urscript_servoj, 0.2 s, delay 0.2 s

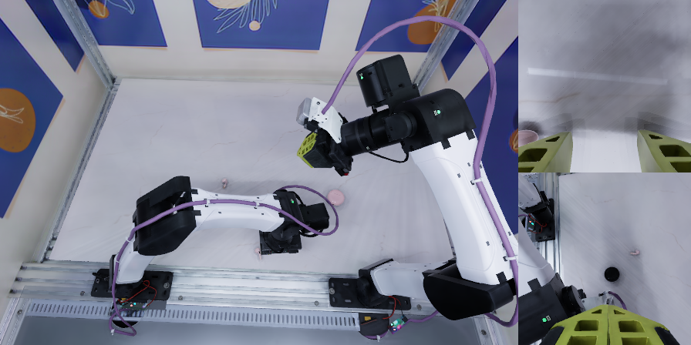R joints 24 75 99 -82 -40 -43, 193 -104 352, 9 76 -64, 99 -16 -5, 0. L joints -74 122 89 -59 0 -79, 106 -71 16, -1 3 -100, 11 -99 -3, 43. Camera -132 -38 836, 50 3 -86, 4 -100 -1
servoj([0.4233, 1.3049, 1.7206, -1.4345, -0.7043, -0.7471]) # right
rq_move(255) # right
servoj([-1.2876, 2.1307, 1.5611, -1.0235, 0.0068, -1.3812]) # left
rq_move(139) # left

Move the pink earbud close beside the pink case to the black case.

servoj([-1.2854, 1.8899, 1.3468, -1.0314, 0.0062, -1.5721]) # left
rq_move(143) # left
